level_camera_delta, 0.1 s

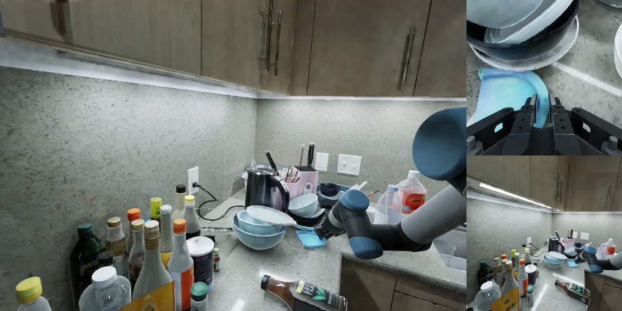R 385 499 828, -1 80 60, 100 0 1, 14. Camera 524, 1 21 98, 100 -3 0

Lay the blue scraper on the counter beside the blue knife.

R500500500500500500486
